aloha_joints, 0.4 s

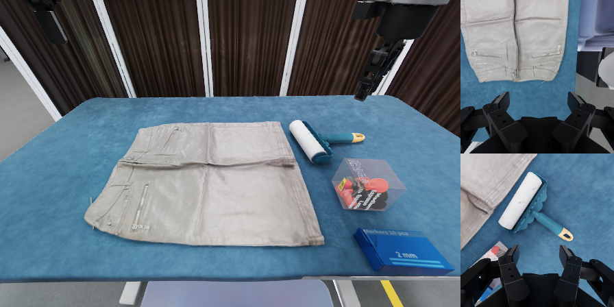R joints 17 3 -23 -133 3 136 -99, 514 -305 184, 1 1 -100, 71 -70 0, 60. L joints 1 -40 0 -154 0 113 44, 331 253 310, 0 1 -100, -100 -3 0, 85. Camera 84 -10 361, 74 4 -67, 5 -100 -1
[0.018, -0.705, -0.008, -2.680, 0.002, 1.971, 0.767, 1.00, 0.289, 0.059, -0.397, -2.317, 0.055, 2.382, -1.731, 0.70]

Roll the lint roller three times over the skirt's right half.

[0.018, -0.705, -0.008, -2.680, 0.002, 1.971, 0.767, 1.00, 0.195, 0.271, -0.310, -2.212, 0.151, 2.464, -2.522, 0.71]
